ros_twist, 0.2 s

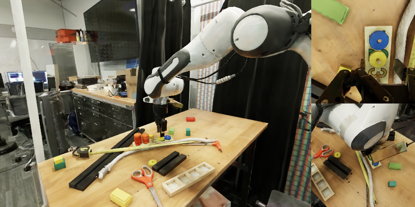R 688 -65 51, 1 0 -100, -88 47 -1, 52. Camera 130 478 406, 71 -66 -24, -69 -73 -4

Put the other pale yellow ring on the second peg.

twist: {linear: {x: -0.049, y: 0.078, z: 0.040}, angular: {x: 0.01, y: 0.00, z: -0.72}}
gripper: {position: 0.051}
